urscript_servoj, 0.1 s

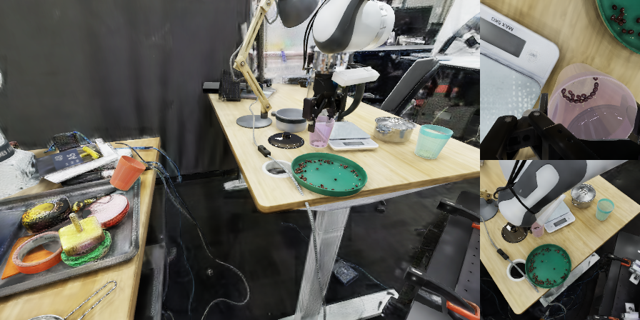R joints 2 20 -12 -125 8 143 -5, 543 -104 71, -3 1 -100, 21 98 0, 75. Camera 215 527 341, 65 -58 -49, -67 -74 -1
servoj([0.0271, 0.3487, -0.2127, -2.1835, 0.1433, 2.4991, -0.0941])
rq_move(41)

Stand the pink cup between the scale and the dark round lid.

servoj([0.0229, 0.3881, -0.2030, -2.1819, 0.1544, 2.5555, -0.1152])
rq_move(157)
